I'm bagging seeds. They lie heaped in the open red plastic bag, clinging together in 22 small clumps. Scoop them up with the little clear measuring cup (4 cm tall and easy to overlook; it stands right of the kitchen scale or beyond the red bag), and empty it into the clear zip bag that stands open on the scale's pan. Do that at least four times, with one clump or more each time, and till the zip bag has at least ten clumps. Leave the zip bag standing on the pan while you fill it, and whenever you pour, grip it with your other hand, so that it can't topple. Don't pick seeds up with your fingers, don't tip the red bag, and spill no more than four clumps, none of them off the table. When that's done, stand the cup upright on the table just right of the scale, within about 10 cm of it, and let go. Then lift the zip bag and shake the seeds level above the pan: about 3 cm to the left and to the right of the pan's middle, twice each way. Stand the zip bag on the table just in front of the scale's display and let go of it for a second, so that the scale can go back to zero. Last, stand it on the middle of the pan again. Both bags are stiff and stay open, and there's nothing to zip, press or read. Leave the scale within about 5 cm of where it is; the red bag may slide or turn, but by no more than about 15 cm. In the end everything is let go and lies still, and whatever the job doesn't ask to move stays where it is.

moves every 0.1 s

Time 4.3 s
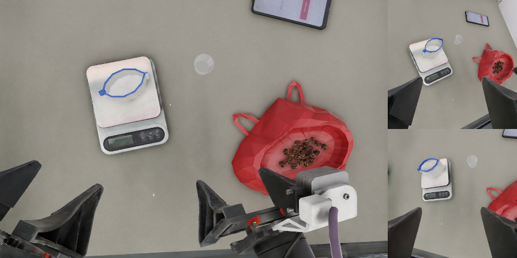C585 R521609237473548584595528514091 L468603238542536583588460473090

R500505506502501499500 L500502503501502500500
R499509512503502498500 L501504505502505500500
R499518524507503496500 L502508510504509501500
R498521535510505495500 L502508514507513501500
R499519541513506495500 L504504516510515500500
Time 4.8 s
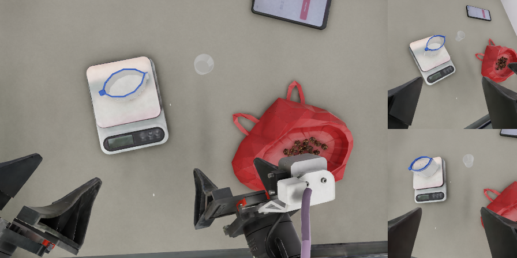C585 R520618241477549584597522513091 L467608240546538580587461469090

R498515544515506496500 L508502516511518500500
R497510547518507497500 L511500516513520499500
R498509548519507497500 L511500517513521499500
R498501539517506498500 L510497512512518499500
R499500539517506498500 L510495512513518499500
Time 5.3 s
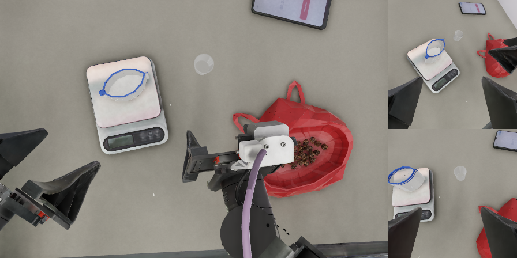C585 R519630253484541590599513511091 L467613246558534574581464453090

R500499541518507499500 L511495512514519499500
R501506545519508497500 L508499515514520499500
R503506536515507497500 L507500512512516500500
R502503536516507498493 L507499511512517500500
R501498538518507499493 L508497511513518499500
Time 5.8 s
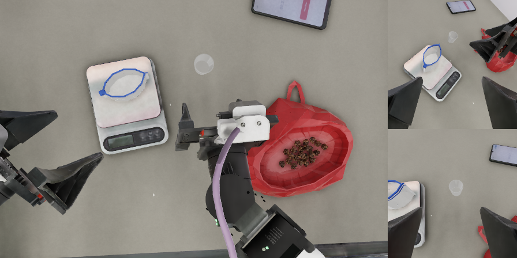C585 R518638264490532594599505509090 L468617250569530566572468439090

R501503544519508498495 L506500515514519500500
R503503534515507498500 L504500512512515500500
R503502533515506499500 L505501511513518500500
R503497534516506501500 L505500512515520499500
R502499535516506501500 L504501514514520500500
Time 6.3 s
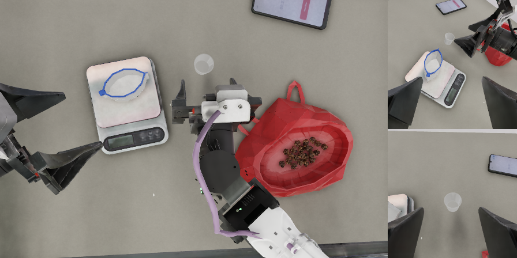C585 R517649275496522598600498504085 L469622256581526553559473424090

R502508533513505501493 L505504518515522500500
R500505531513504503493 L506500520518525500500
R498495527513503505494 L506498524521528499500
R498491523511503505500 L504500525522530499500
R497483517510502505500 L504503522521531499500
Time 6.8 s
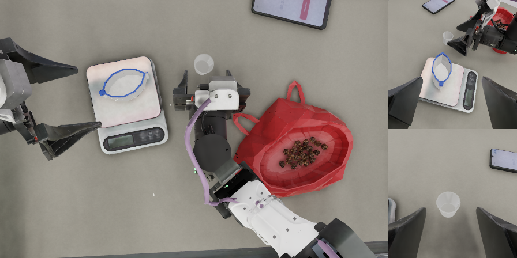C585 R518660281500518598600495501078 L470629266592523533537483409090

R497478514509501505500 L504505519520531499500
R498479512508501505500 L503514512516527499500
R498482511507501504500 L502520505512522498500
R498483511506501503500 L500518497507516498500
R498484510506501503500 L500514494504510497493
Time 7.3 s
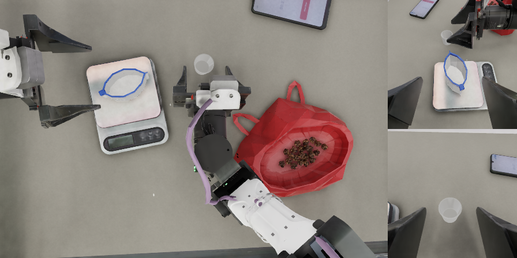C585 R518658283500514599600497501078 L471637272597522512513497401090

R499486509505501502500 L499508495504507497493
R500492506503501502500 L499506496503505497495
R500498502 L499509496501504497500
L499511496499503497500
L499509496499503497500
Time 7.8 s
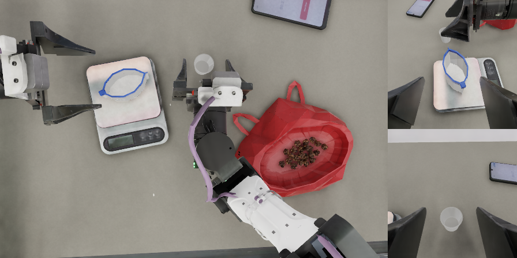C585 R517655285500510599600500500078 L471641272597522510510500401084

L498508496500502497500
L499508496500502497500
L498509496500502497500
L499506497500502497500
L499504497500502497500
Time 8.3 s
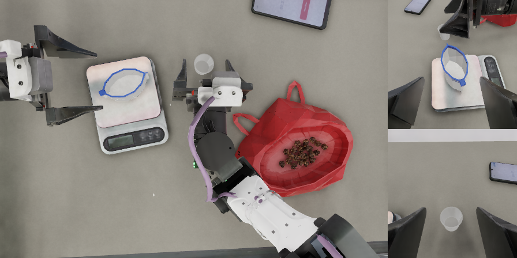C585 R517655285500510599600500500078 L471644272597522510510500401084

L498501497500502497500
L499500497499502497500
L499500497499502497500
L499500497499502497500
L499500497499502497500
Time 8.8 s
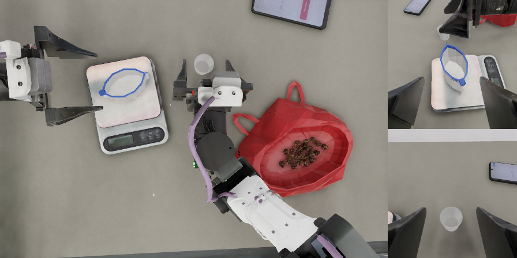C585 R518655285500510599600500500078 L471644272597520509509500400084

L499500497
L499500498
hold
hold
hold
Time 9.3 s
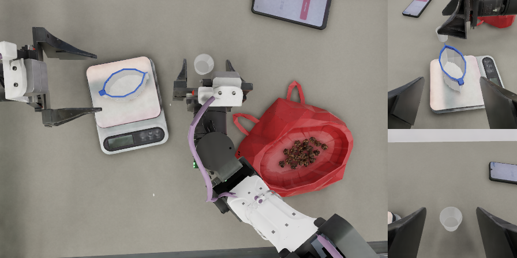C585 R518655285500510599600500500078 L471644271598518508508500400084

hold
hold
R500502501 L502504500500500499500
R500504502 L504507500
R499509504 L508516501500501496500
R498514505 L512522502500502494500
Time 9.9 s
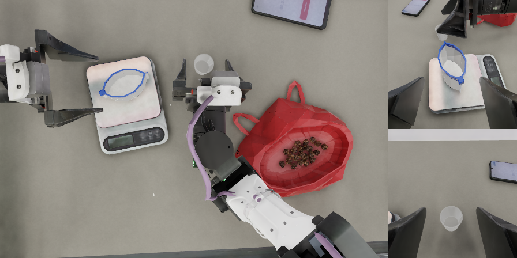C585 R517656285501511599600499500078 L471646271598517508508500400084

R499519504 L516524503500503492500
R500518503 L517521504502503492500
R500510503503500502500 L516509504504503493500
R499506504504500503495 L517501504505503493495
R499503505505500503495 L516498504505503494495
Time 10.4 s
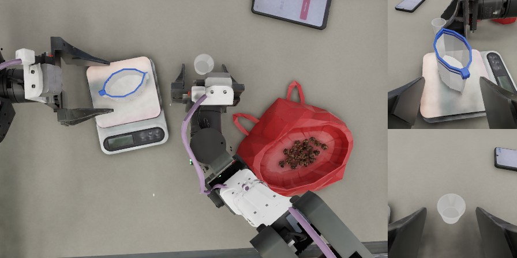C585 R517666285501514599600496500075 L474657272599509506506497400082

R499501505505500503495 L515498503504502495495
R500501503504500503492 L514501501503502496495
R500499503504500503495 L514500500503502497495
R500498503504500503492 L513500500503501497500
R500498503504500502500 L512499500
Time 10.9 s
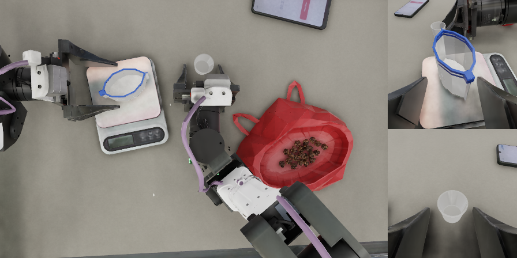C585 R517669285501513599600497500065 L477660272600505504504499400076

R501499503503500502493 L511499500
R501498503503500502500 L511499500501501498500
R500496503503500502500 L510498500
R500496503503500502500 L509499500
R501496503503500502495 L508497501501500500495
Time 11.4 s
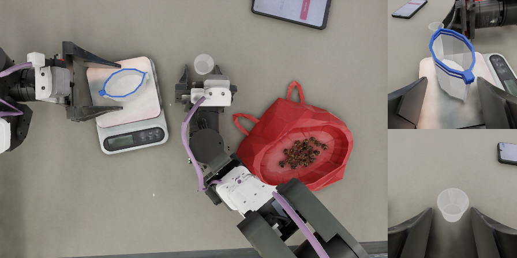C585 R517670285501513599600497500059 L478661272600503503503499400075

R501496503503500502495 L508495502501499500495
R501496502503500502492 L507495502501499500492
R501496502503500502492 L507495501501499500492
R501496502502500501492 L506496502501499500492
R501497502502500501492 L504497503501498500492
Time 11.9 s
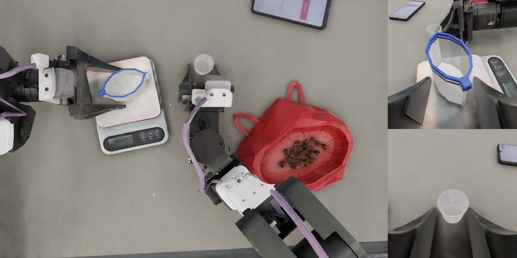C585 R517669286501511599600499499048 L479660271600502501502499400064

R501498501501499500492 L501497505501498500492
R500499501500499500492 L500497505501498500492
R499500500500499500492 L500498503501499500492
R499501499499499499492 L500498502501499500492
R499501499499499499492 L500498502501500500492
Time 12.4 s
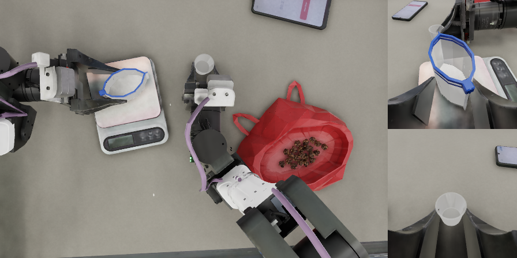C585 R518668286501510600600500499035 L480660272600503503503499400050

R499501499499499499492 L500498501501500500492
R499501499499499499495 L500498501501500500492
R499501499499499499495 L500498501501500500495
R499501499499499499506 L500498501501500500495
L500500501500500500506
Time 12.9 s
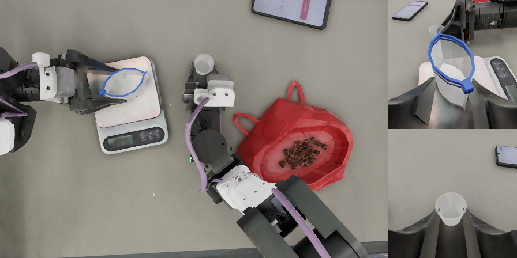C585 R517668286501510600600500499035 L480660272600503503503499400049

L500501501
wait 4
R500495499500500500490
R500489499
R501474499
R502460499500500500490
R506452496499498498490
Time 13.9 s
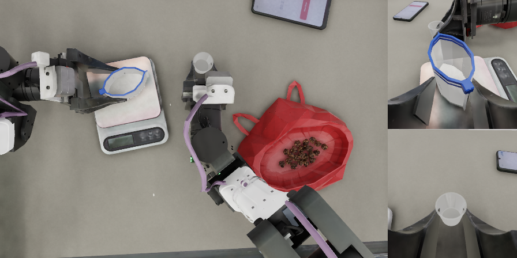C585 R517665286499512599600498501035 L480660272600503504504500400049

R511453493498495496490
R520472487493490490490
R527489484490487485490
R530500481487483482490
R527502480487481481490
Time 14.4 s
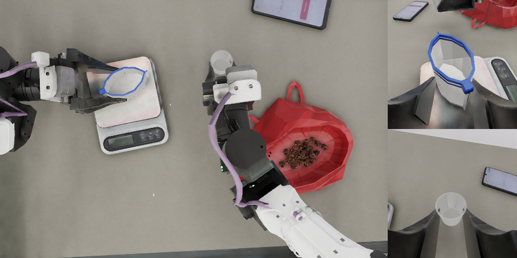C585 R525650283487519597598488515035 L480660272600503504504500400049

R524500479487479481490
R522499478487478481490
R522501477487477481490
R522504476486477481490
R523507474485476481490
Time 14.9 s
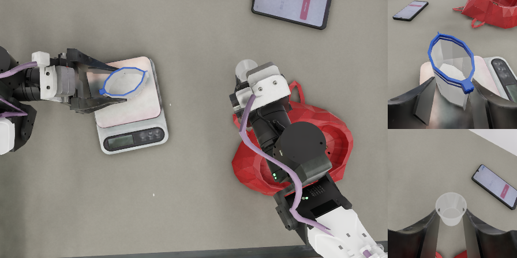C585 R535645277470535589587473540035 L480660272600503504504500400049

R522508474484476480490
R522504475485476481490
R520496479487476481490
R520492480488476482490
R521492480488475482490
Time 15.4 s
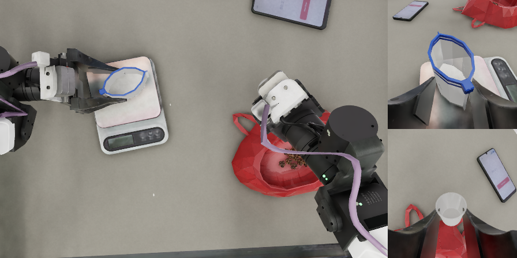C585 R545646269460558571567465566035 L480660272600503504504500400049

R522498478488475482490
R524502476487475482490
R524505475487475483490
R524506475487475483490
R524508476487476483490
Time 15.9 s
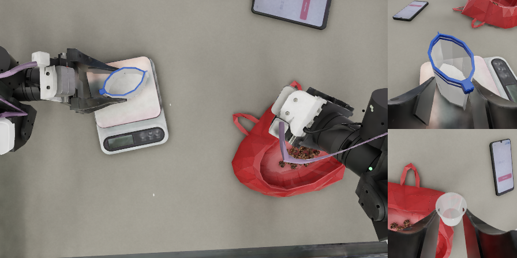C585 R555644263457575551539464585034 L480660272600503504504500400049

R524512476485476482490
R525514475484476482490
R526512475484476482490
R529511475485476482490
R531511474485476481490
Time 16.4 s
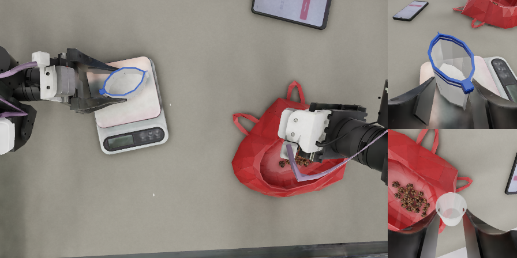C585 R564646256462588528508473596034 L480660272600503504504500400049

R533511474485477481490
R534510474484477480490
R533509475485478481490
R531508478486480482490
R528507480487483484490
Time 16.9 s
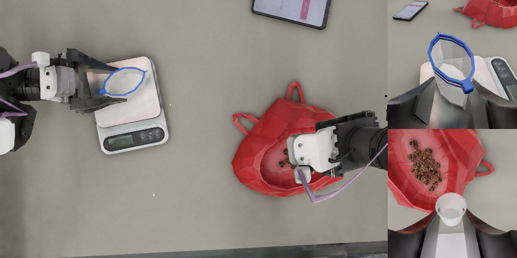C585 R574649249475597509480486597034 L480660272600503504504500400049

R523508484489486486490
R520509487491489489490
R517510490492491490490
R516510490492493492490
R514511490492495493490
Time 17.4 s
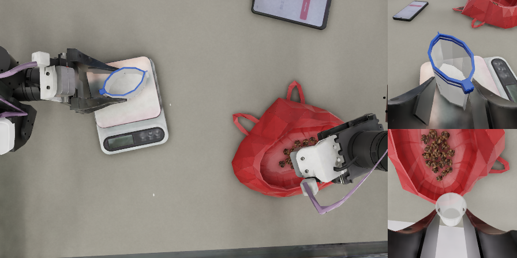C585 R578650247484599502467493594034 L480660272600503504504500400049

R511513491493497494490
R510514491493498495490
R508515491494498495490
R507514491493499496490
R507514491494499496490
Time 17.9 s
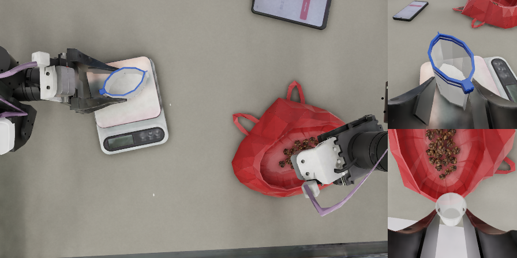C585 R579651246486599500464495593034 L480660272600503504504500400049

R506511493495500497490
R506511493495500497490
R506511493495500497490
R506511493495500497490
R505510494495500497490
R504506496497500498490
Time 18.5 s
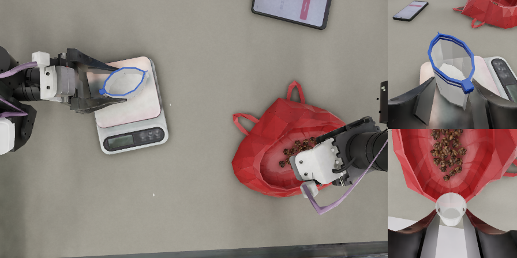C585 R580654245489599496464499593034 L480660272600503504504500400049

R503502499
hold
hold
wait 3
R499501500501502497490
R499503500502504493490
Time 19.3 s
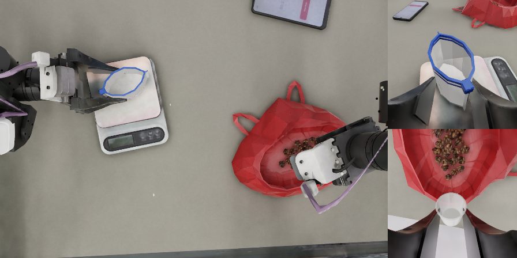C585 R582654244490599496464501593034 L480660272600503504504500400049

R500506500503508486490
R499506501505511481490
R500504504508514477490
R503503505510516475490
R506503506511516476490
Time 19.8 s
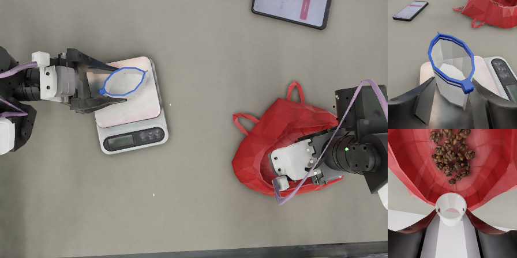C585 R580659243512599497473506596034 L480660272600503504504500400049

R507504506511515479490
R507508506509511485490
R506513505506508490490
R504515505504505494490
R502514506504503497490
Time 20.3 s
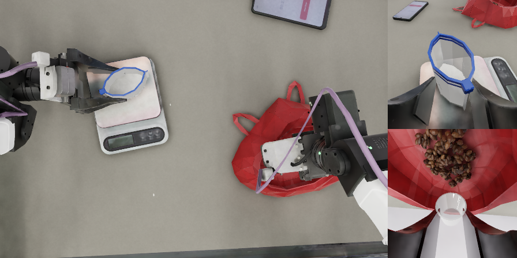C585 R582664243526597501483504598034 L480660272600503504504500400049

R499512506504502498490
R499510505504502498490
R497508504503502498490
R495506503
R492504503502501499490
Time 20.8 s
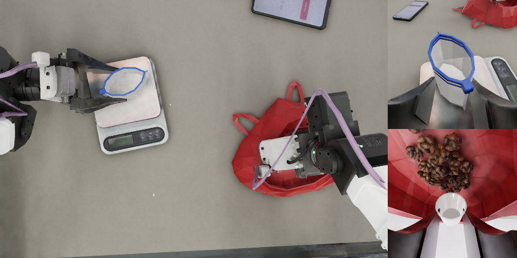C585 R582667243526597502484502599034 L480660272600503504504500400049

R491503502
R490503501501501500490
R490504500
R489504500
R488505499501501501490
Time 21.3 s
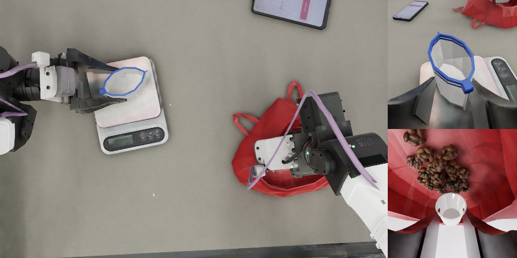C585 R580667244527596503484502599034 L480660272600503504504500400049

R487505499500500502490
R487505499500500503490
R486505498500498504490
R485505498500497505490
R483506497500496506490
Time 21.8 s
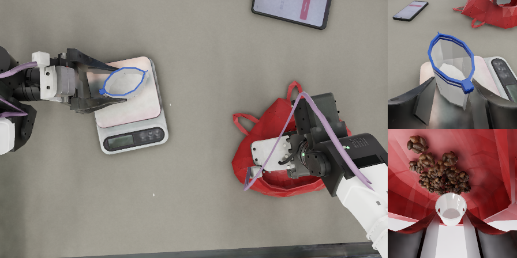C585 R579668243527596503483502599034 L480660272600503504504500400049

R481506496500495507490
R480506496499495508490
R480506497499495508490
R481506497499496508490
R481506497499496508490
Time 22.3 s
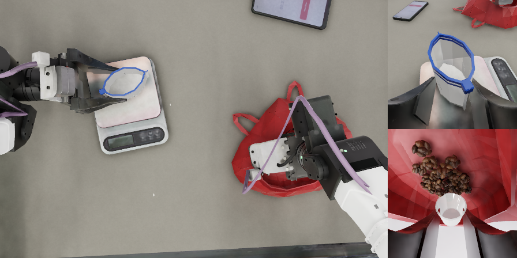C585 R578668243527596504481501598034 L480660272600503504504500400049

R482506497499496508490
R482506497499497508490
R483506497499497508490
R483506497499497508490
R484506497499498508490
R486506498499498507490
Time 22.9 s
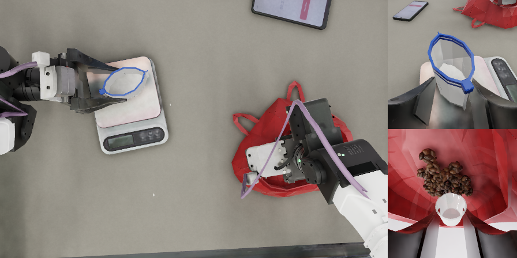C585 R575668242523597505478501598034 L480660272600503504504500400049

R490505499499499506490
R496504500499500503490
R497503501
R499502500
R505499501
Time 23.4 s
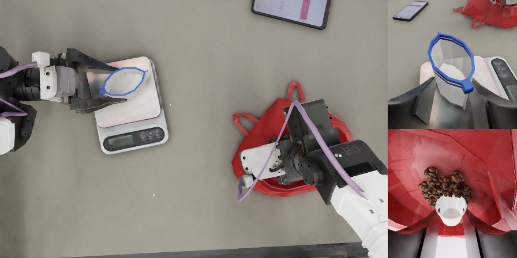C585 R572670242516599503477501597034 L480660272600503504504500400049

R507496502501501496490
R507496502501501496490
R507497502501501496490
R506497502501501496490
R506497502501501496490
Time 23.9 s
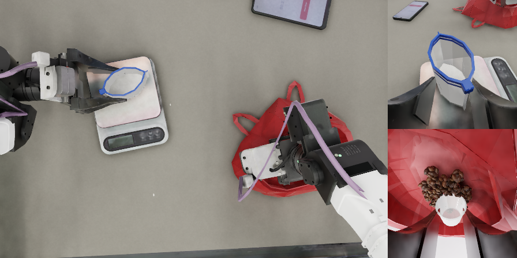C585 R572670242517599503477501597034 L480660272600503504504500400049

R504497502501501497490
R503497501
R501497501
R500498502
R500498502
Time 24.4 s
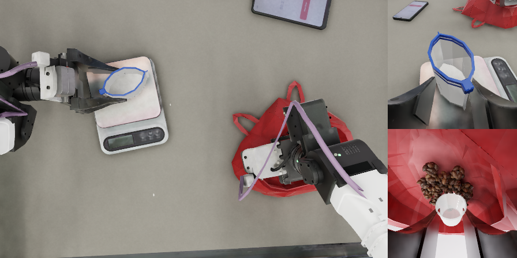C585 R573670242519598503477501597034 L480660272600503504504500400049

R499498502
R499498502
R499498502
R499498502
R499498502
R499498502
R499498502
R497499502500498502490
R494500501500497504490
R492500499499495506490
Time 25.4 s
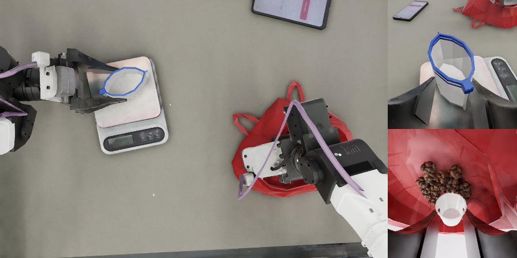C585 R573669242519598504478501597034 L480660272600503504504500400049

R490501498499494507490
R489501497498493507490
R488500497499493507490
R488500496498493508490
R488500495498493508490
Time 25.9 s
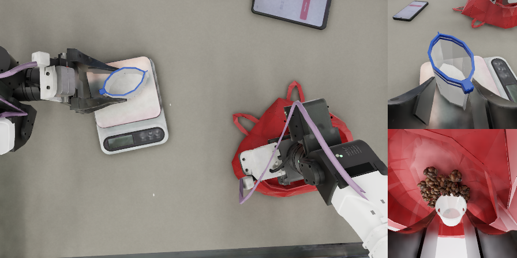C585 R571670242513599503473500596034 L480660272600503504504500400049

R487501495498493507490
R486501494498492505490
R487501493498492504490
R486501492498492504490
R486501491498493504490
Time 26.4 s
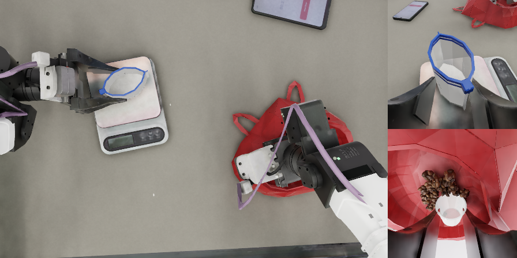C585 R567669242510599504468500595034 L480660272600503504504500400049

R486502490498495503490
R487503489498496503490
R487503488498497503490
R488503488497498503490
R488504487497499503490
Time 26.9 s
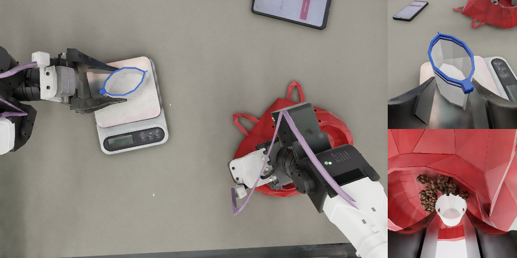C585 R564669242509600505464499593034 L480660272600503504504500400049

R489504487497500503490
R489504486497500503490
R490503486497500503490
R490503486497500503490
R490503486497500503490
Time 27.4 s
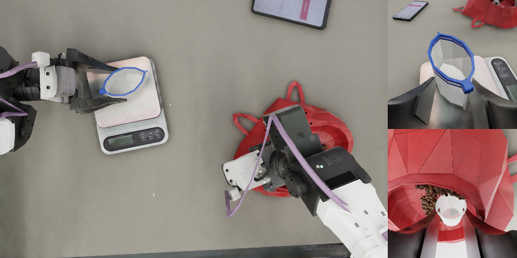C585 R561669241508600505465498593034 L480660272600503504504500400049

R490503486497500503490
R490503486496499502490
R490503486496499503490
R490503486496499503490
R489503487497500503490
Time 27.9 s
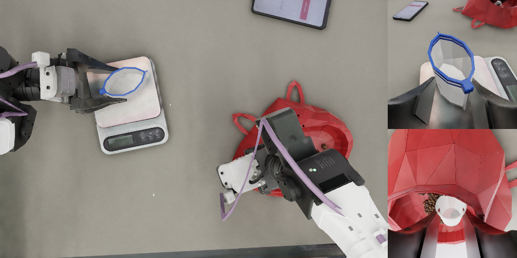C585 R558669240507600504465499594034 L480660272600503504504500400049

R489502487497500503490
R489502487497499504490
R490502488497499504490
R490501488497499504490
R489501488497499505490
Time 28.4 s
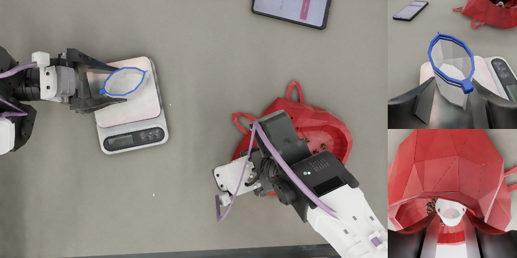C585 R556669239506600504465499594034 L480660272600503504504500400049

R489501488497499505490
R489501488496499505490
R489501488496499505490
R488500488496499505490
R488499488496499506490
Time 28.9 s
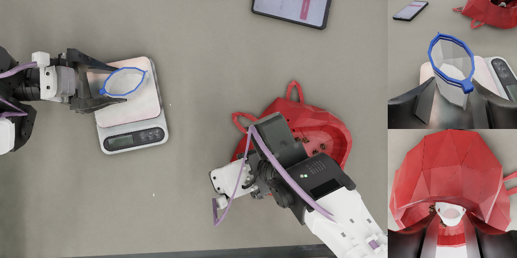C585 R554669237504600502465499594034 L480660272600503504504500400049

R488499488496499506490
R488498489497499507490
R488498489497499507490
R487497489497499507490
R488498489496499507490
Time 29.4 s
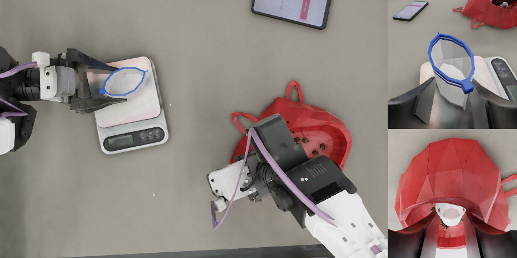C585 R552668236501600502465499594034 L480660272600503504504500400049

R488499488496499508490
R488498489495499508490
R487498489495499509490
R488498489495498509490
R487498490496498509490
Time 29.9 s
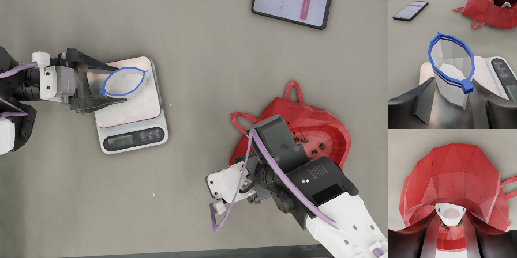C585 R551668235497600500465499594034 L480660272600503504504500400049

R487498490495499511490
R487498490495499513490
R487499490494499515490
R487499490494498516490
R487499491494497516490
